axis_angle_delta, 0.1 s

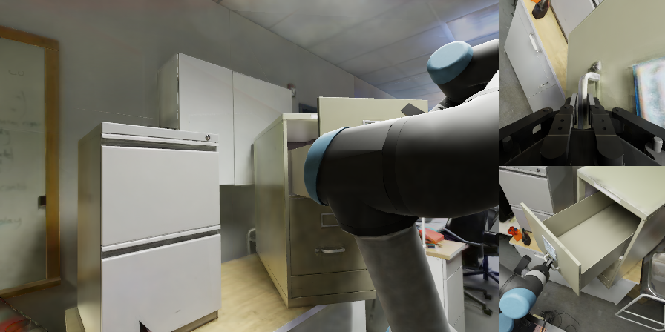R 288 -183 541, 71 22 -67, 70 -36 62, 12. Camera -27 518 539, 80 -59 3, -59 -80 -2

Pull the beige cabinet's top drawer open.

position: -1.7 0.8 0.0; rotation: -0.55 0.71 -0.44 0.5; gripper: 0.0
